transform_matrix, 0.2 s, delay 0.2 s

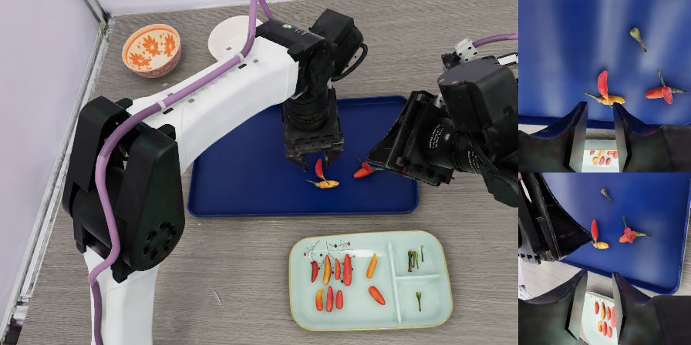R 328 -20 105, 54 54 -64, -1 -76 -65, 27. L 358 82 48, 16 4 -99, 13 -99 -2, 29. Camera 0 0 704, 44 22 -87, 10 -97 -20
right matrix: 0.844 -0.012 0.537 0.328 -0.357 -0.759 0.545 -0.020 0.400 -0.651 -0.645 0.105; gripper: 0.027
left matrix: 0.978 0.134 0.162 0.358 0.129 -0.991 0.042 0.082 0.166 -0.020 -0.986 0.048; gripper: 0.029

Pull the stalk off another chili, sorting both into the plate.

right matrix: 0.845 -0.017 0.535 0.327 -0.358 -0.762 0.540 -0.021 0.398 -0.648 -0.649 0.104; gripper: 0.028
left matrix: 0.979 0.134 0.157 0.365 0.129 -0.991 0.037 0.082 0.160 -0.016 -0.987 0.024; gripper: 0.030
